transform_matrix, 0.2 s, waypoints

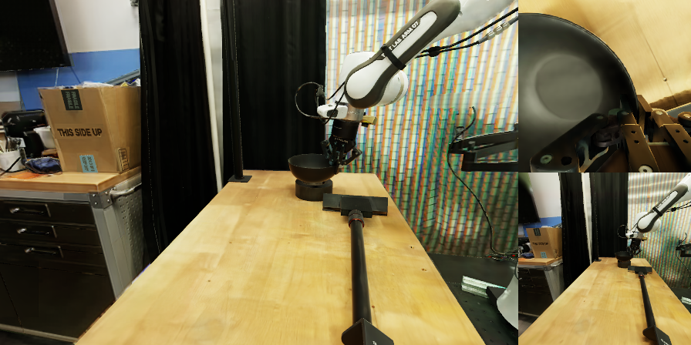R 405 -314 104, 16 -8 -98, -89 41 -18, 7. Camera 403 530 360, 28 -91 -30, -96 -28 -4
matrix: -0.422 -0.891 0.165 0.405 -0.906 0.415 -0.081 -0.314 0.003 -0.183 -0.983 0.104; gripper: 0.007

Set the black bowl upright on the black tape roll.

matrix: -0.420 -0.892 0.170 0.403 -0.908 0.413 -0.077 -0.311 -0.001 -0.187 -0.982 0.100; gripper: 0.000
